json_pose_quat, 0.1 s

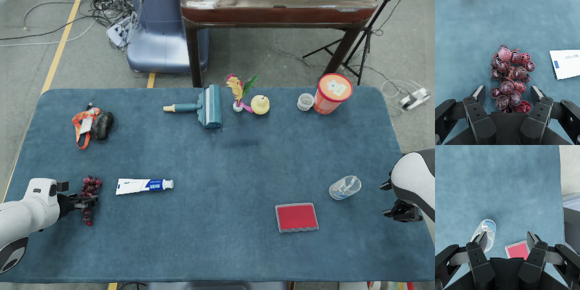R 369 -484 194, -4 6 -100, -97 24 6, 62. L 426 412 26, 40 -15 -90, -12 -99 11, 69. Camera 239 -27 856, 41 -1 -91, -2 -100 0
{"right": {"position": [0.369, -0.484, 0.194], "rotation": [0.000, -0.615, 0.788, 0.036], "gripper": 0.062}, "left": {"position": [0.426, 0.412, 0.026], "rotation": [0.068, 0.975, -0.048, 0.208], "gripper": 0.069}}

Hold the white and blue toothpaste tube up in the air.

{"right": {"position": [0.402, -0.403, 0.216], "rotation": [0.011, -0.492, 0.860, 0.133], "gripper": 0.051}, "left": {"position": [0.419, 0.415, 0.040], "rotation": [0.064, 0.976, -0.045, 0.204], "gripper": 0.085}}
